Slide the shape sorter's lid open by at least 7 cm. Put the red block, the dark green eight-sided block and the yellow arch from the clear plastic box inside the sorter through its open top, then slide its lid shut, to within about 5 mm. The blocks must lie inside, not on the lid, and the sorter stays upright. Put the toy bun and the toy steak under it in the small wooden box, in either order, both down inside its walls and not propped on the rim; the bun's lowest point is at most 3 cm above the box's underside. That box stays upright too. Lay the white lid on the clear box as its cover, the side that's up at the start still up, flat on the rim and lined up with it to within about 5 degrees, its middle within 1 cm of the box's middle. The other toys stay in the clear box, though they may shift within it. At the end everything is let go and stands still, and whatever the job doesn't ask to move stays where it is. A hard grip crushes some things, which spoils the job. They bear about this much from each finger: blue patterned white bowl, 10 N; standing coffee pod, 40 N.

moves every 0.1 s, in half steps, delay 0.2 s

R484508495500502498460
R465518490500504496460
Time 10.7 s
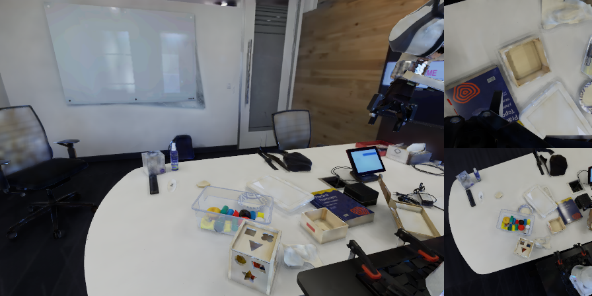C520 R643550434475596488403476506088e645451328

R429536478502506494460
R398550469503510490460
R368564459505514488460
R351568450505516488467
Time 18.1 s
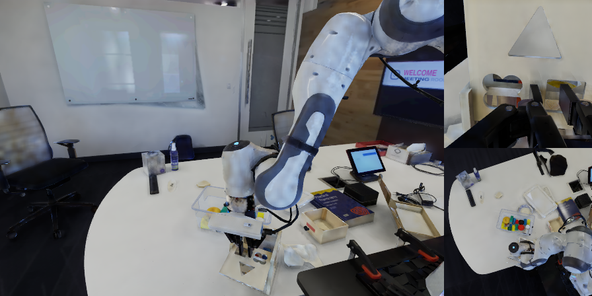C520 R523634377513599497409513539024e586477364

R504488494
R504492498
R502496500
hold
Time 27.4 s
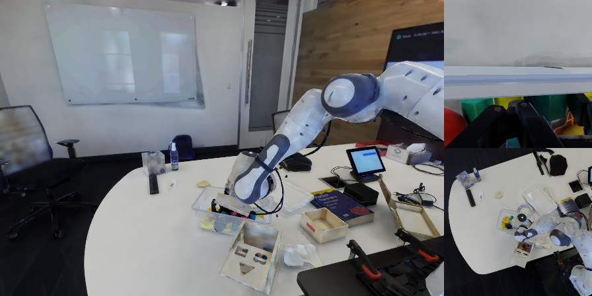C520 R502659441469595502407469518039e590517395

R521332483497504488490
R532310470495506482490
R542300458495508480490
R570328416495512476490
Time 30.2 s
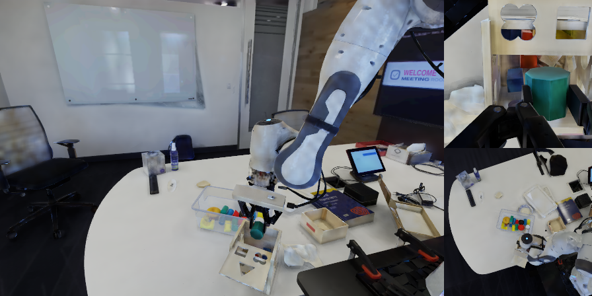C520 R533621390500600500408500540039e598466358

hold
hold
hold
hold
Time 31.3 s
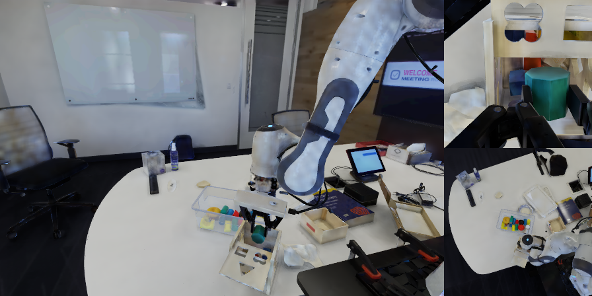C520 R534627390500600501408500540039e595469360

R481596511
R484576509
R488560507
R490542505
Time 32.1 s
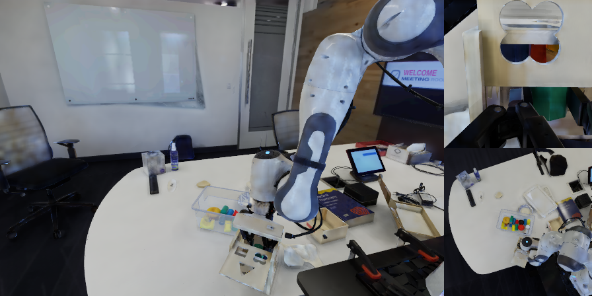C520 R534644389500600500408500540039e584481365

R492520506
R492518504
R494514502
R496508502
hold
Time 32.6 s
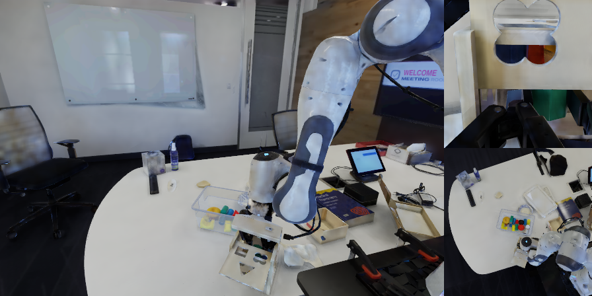C520 R533646390500600500408500540039e583483366

hold
R500496500
R502496498
R502496498
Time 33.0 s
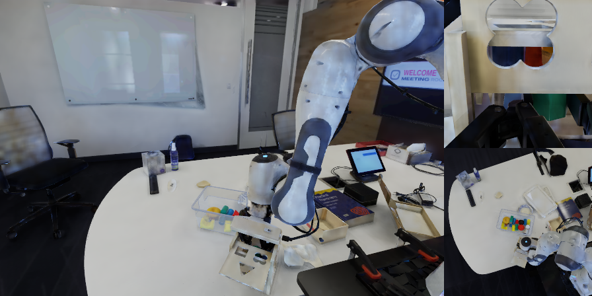C520 R533647390500600500408500540039e582484366

R502496498
R502496498
R502496498
R502496498
R502496498
R502496500
R502496500
R502496500
R502496500
R502496500
R504496500
R504496500
R504498498
R504498498
hold
R506486498498500500514
R510472495498500500507
R510448495498500500507
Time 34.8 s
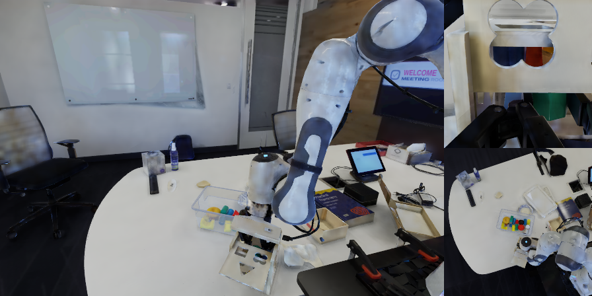C520 R533646390500600500408500540039e583483366

R508428496
R510400495
R510380493
R500360506496496500500
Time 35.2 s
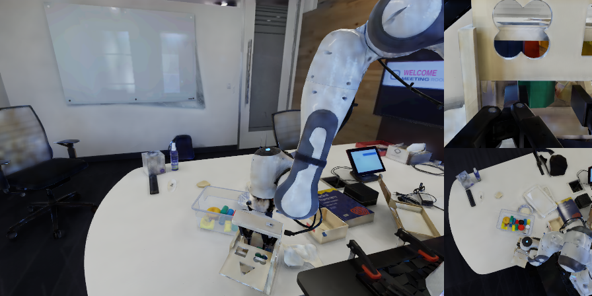C520 R533640390499600501408499540045e586478364

R495350518496494502500
R473388560494490506500
R453430595494488508500
R435480624493488510500
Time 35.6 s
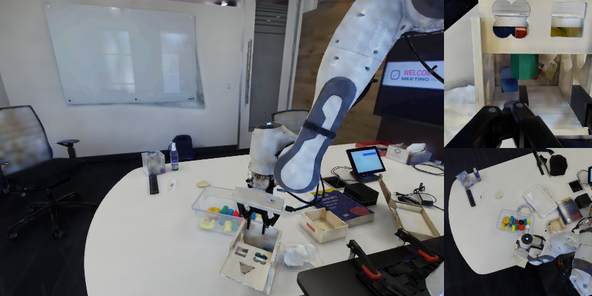C520 R531621393498600502408497539045e596468360

R415516641491486511500
R402538648489486511500
R390552650489486513500
R384558650489486513500
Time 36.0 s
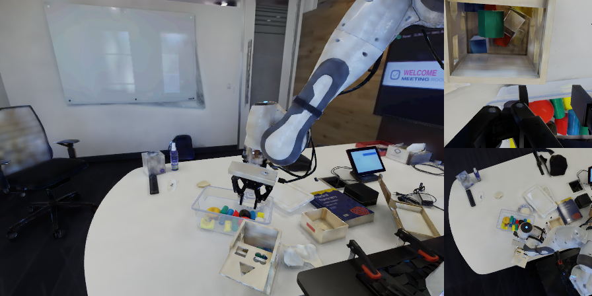C520 R525611410493600502407492535045e601467363

R382558649489486515500
R391570630489486515500
R400582614489488515500
R420596578489490513500
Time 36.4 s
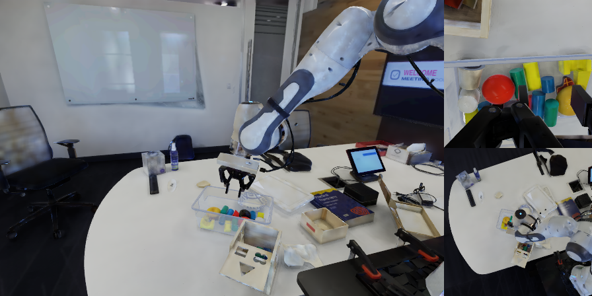C520 R513615432487599501405488529045e595479375

R437604549489492511500
R453590527488494509500
R463572514490496507500
R470548510492496506500
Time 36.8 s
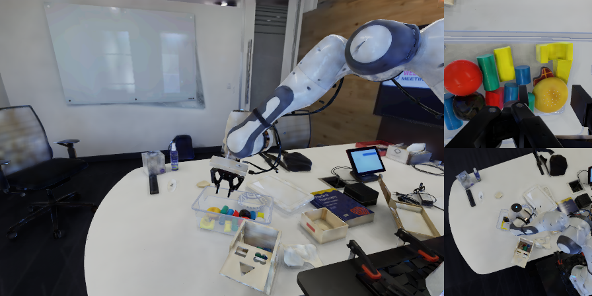C520 R504625443483599499405484525045e591492384

R476530509492498506500
R482520507492498504500
R486518507492498504500
R488520503492498504500
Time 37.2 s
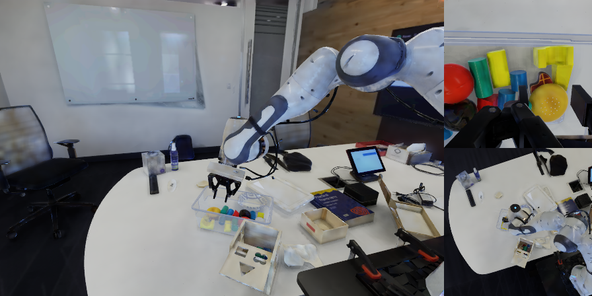C520 R502630444483598498404484525045e589498386

R490522503492498504500
R492520502494498502500
R494516502
R496508502
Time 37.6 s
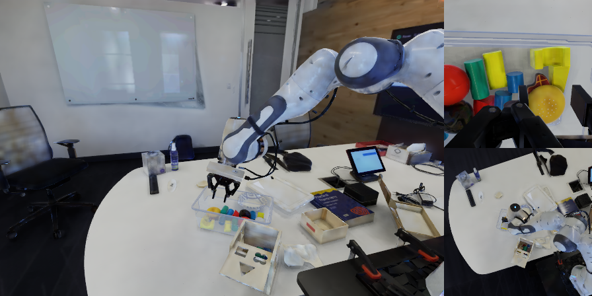C520 R501631444482598496404483524045e588499387

hold
R498496500
R500494498
R502496498
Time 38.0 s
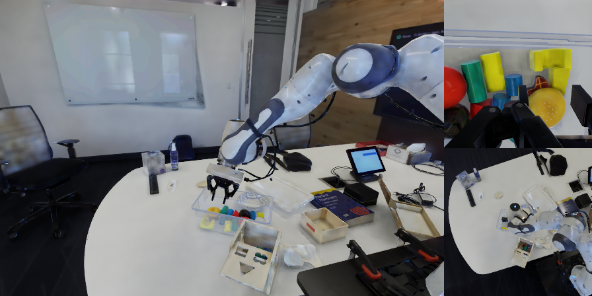C520 R500633445481598495404483524045e588502388

R504498498
R506498498
R506498498
R506498498
R506498498
R506498498
R506498498
R506498498
R504498498
R504496500
R504496500
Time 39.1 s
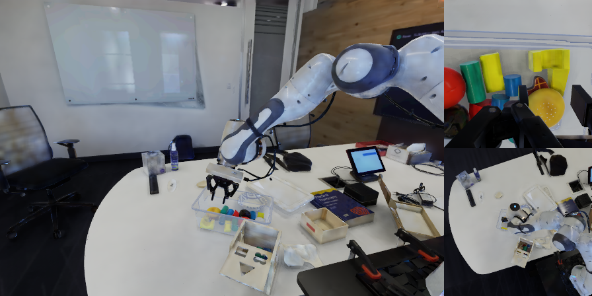C520 R500633445481598494404483524045e588502388

R502496500
R502496500
hold
hold
hold
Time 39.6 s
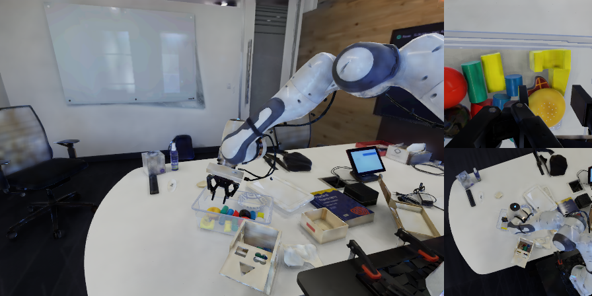C520 R500632444481598494404483524045e588501388

hold
hold
R492520502500500502482
R488536505500498502482
R478572507500496502485
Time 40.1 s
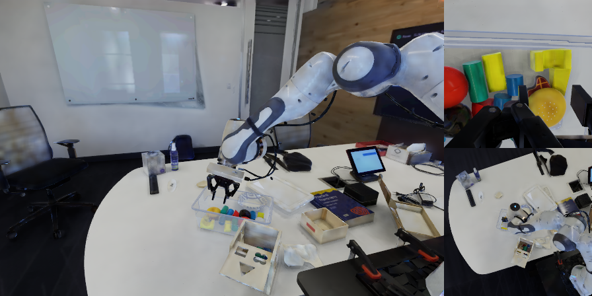C520 R500632444481598494404483524044e588501388

R466604510500494502495
R459618514502494502500
R455622516504496504500
R457604518504498504500
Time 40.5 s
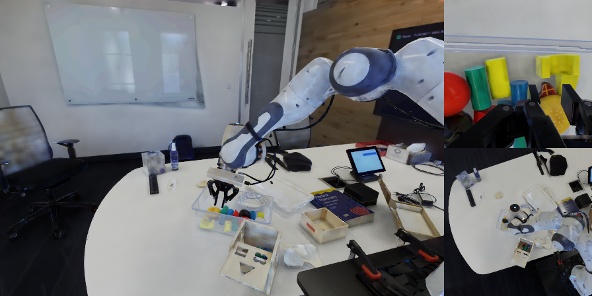C520 R501639443483598493404485523028e587505389

R459586520504498506500
R463570520504498506500
R467562520504498506500
R475554515504498506500
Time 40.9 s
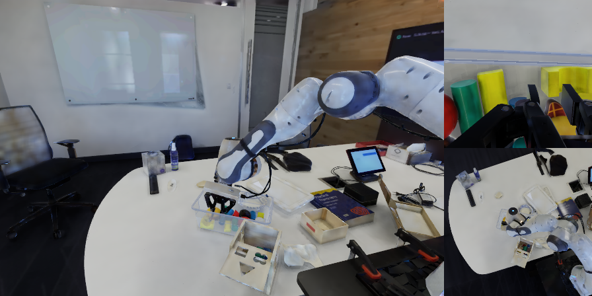C520 R498652442483598492404485522028e583517390

R483548511504498504500
R485538511504500504500
R485528513504500504500
R485522515504500506500
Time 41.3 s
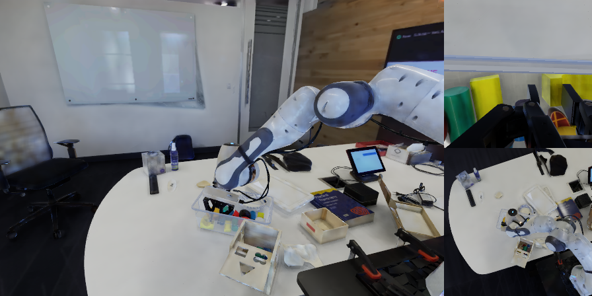C520 R497657442483598492404485522028e582522390

R485520515504500506500
R485520513504500504500
R487520513
R489518511
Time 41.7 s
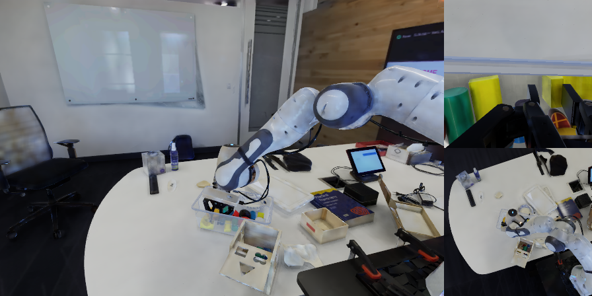C520 R496658442483598493404485522028e582523390

R490518507
R494512504
R496504502
R498496502
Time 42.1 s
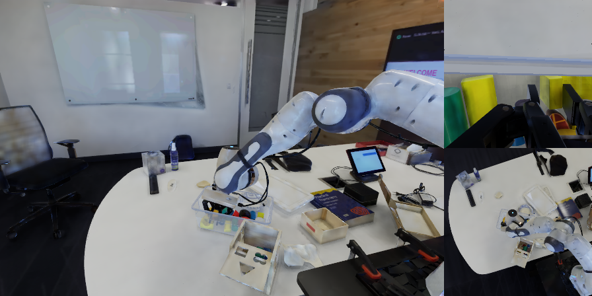C520 R495660443481598494404483522028e581525390

R500492502
R502492500
R504494498
R506496496
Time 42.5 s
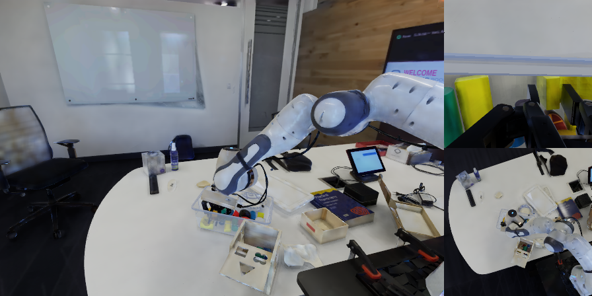C520 R494661444481598495404482521028e581527390

R506496496
R506496496
R506496496
R506496496
R506496496
R506496496
R506496496
R506496496
R504496496
R504498496
hold
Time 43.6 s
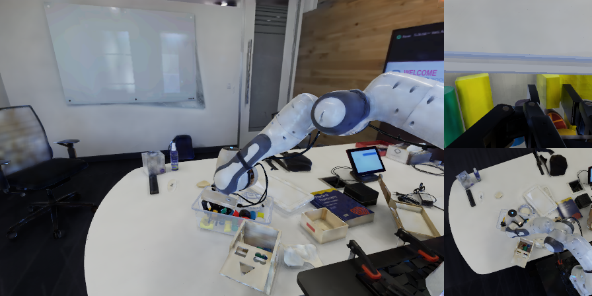C520 R494661444481598494404482521028e581527390

hold
hold
hold
hold
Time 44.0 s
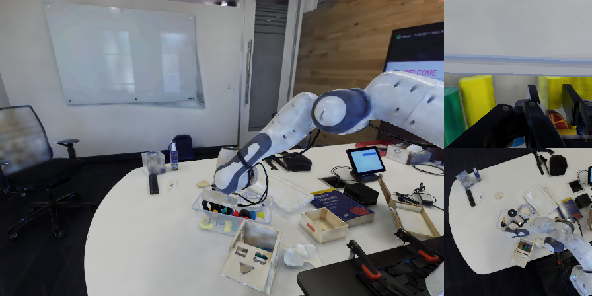C520 R495660444481598494404483521028e581526390

R498500502500500502472
R498500502500500502472
R498498502500500502475
R498498502500500502484
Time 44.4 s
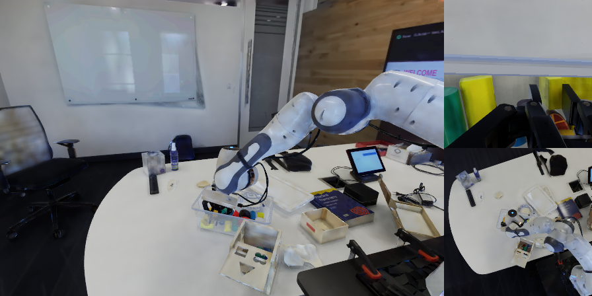C520 R495660443481598494404483521020e581526390

R498500500500500502487
R498500500500500502487
R506482496500500502487
R512466491
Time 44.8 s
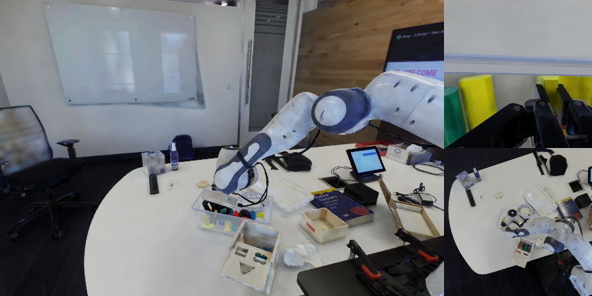C520 R495660444481598494404483521013e581525390

R510432491
R506404492
R502368494502502498490
R503340490502504496490
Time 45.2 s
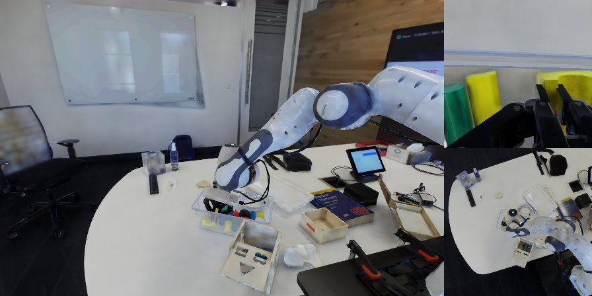C520 R496656443481598494404483521013e582521390

R515324479500508492490
R528314468499512488490
R564346432501514484490
R595380401501516482490
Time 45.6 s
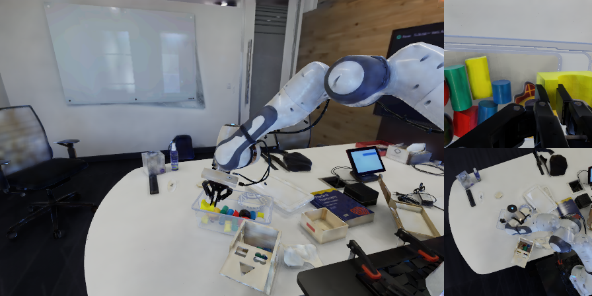C520 R495634444481598495404483522013e585505386

R625430371503516482490
R642464356503518482490
R644482356505518484490
R643488358507518488490
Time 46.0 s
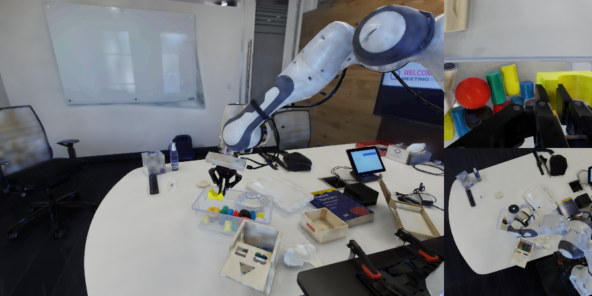C520 R506617432489599495404491528013e591484377

R627484371509516489490
R614480382510514491490
R585490409510510493490
R562502433510508495490
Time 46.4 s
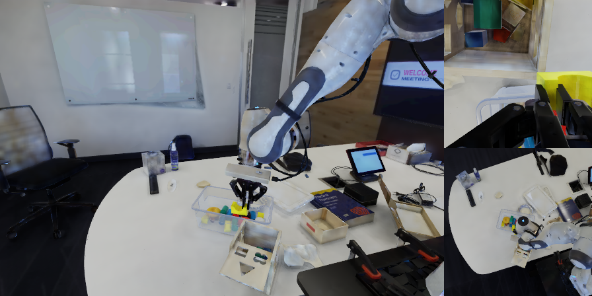C520 R528618411497600495406499535013e597471366

R530512464510506499490
R505518488510504501490
R486512503508502502490
R477504511508500504490
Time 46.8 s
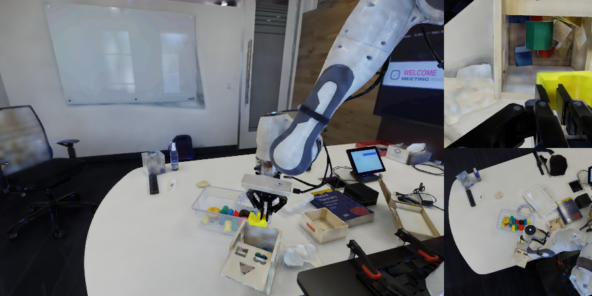C520 R540619399501600496408503540013e601465359

R471500514508498504490
R471500514508498504490
R471500514506498504490
R471500512506498504490
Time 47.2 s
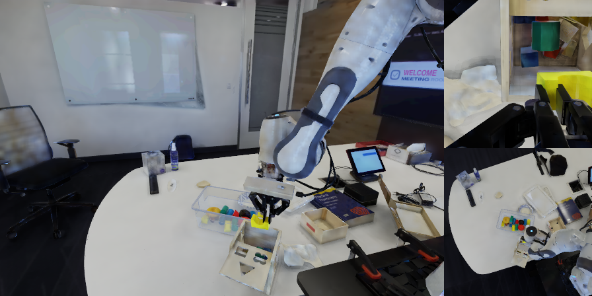C520 R542620398502600497408503540013e600465359

R472502509
R478504509
R484506509
R492506506
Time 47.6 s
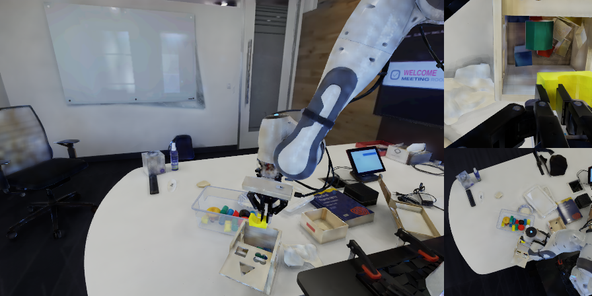C520 R540619399500600499408500539013e600465358

R496506506
R500504502
hold
hold
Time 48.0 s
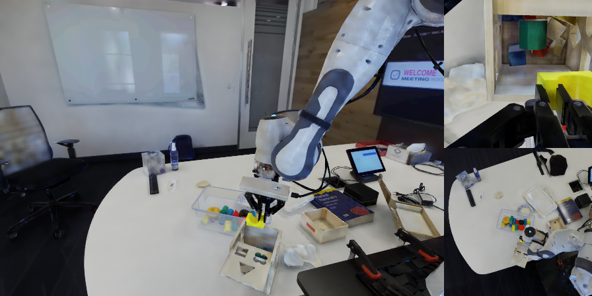C520 R538620400500600500408500539013e599466359

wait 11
R500516500
R498534502
R498570502
R498602502
R498616504
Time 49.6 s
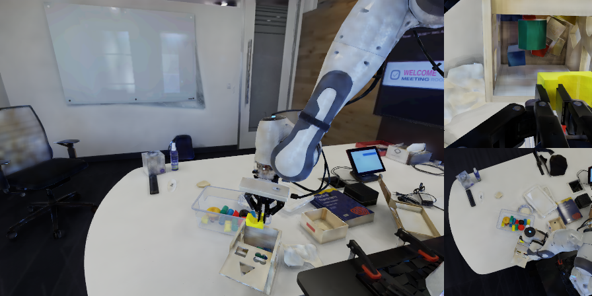C520 R538622400500600500408500539013e597467360

R494616508
R493604510
R491590513
R492570508
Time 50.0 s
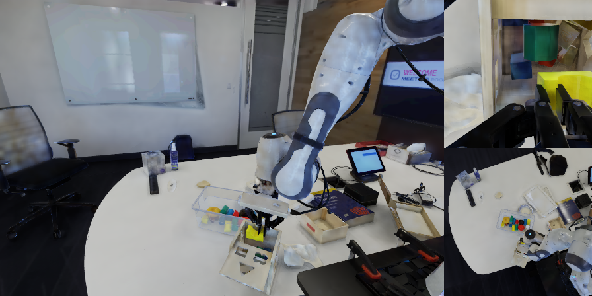C520 R539635399500600499408500540013e591474365

R496554506
R496536506
R496524506
R496516506
